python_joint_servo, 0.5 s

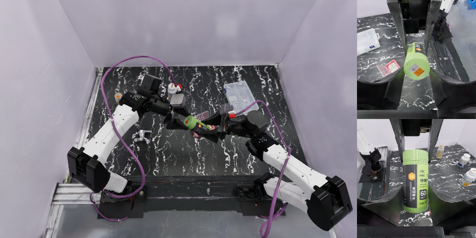R joints 30 57 32 24 -49 0, 204 -37 245, 19 98 -3, 98 -19 0, 49. L joints -29 83 79 -46 66 46, 216 22 279, -20 -93 -32, -98 21 0, 49. Camera -162 48 952, 50 1 -87, -1 -100 -2
right.servo_j([0.519, 0.997, 0.555, 0.426, -0.853, 0.004])
right.gripper.move(0.049)
left.servo_j([-0.501, 1.440, 1.387, -0.807, 1.146, 0.811])
left.gripper.move(0.049)

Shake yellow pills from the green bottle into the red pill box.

right.servo_j([0.517, 0.995, 0.557, 0.418, -0.844, 0.003])
right.gripper.move(0.080)
left.servo_j([-0.511, 1.441, 1.394, -0.780, 1.156, 0.809])
left.gripper.move(0.004)
